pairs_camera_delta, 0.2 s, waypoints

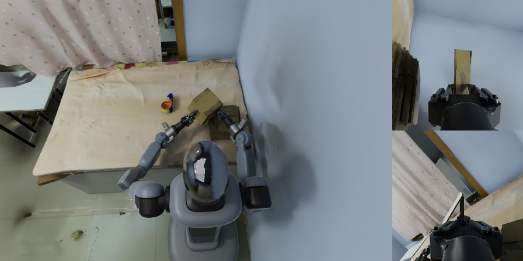R 122 -153 1322, -54 -69 47, 66 0 75, 3. L 9 -117 1339, 80 -60 -3, -31 -36 -88, 34. Camera 1300, -1 -49 -87

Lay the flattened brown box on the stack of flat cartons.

R: rotation rx=+0.0 ry=-0.1 rz=+0.1 grip=+13 | L: position x=+0 y=+0 z=+0 rotation rx=+0.0 ry=-0.1 rz=-0.1 grip=-1
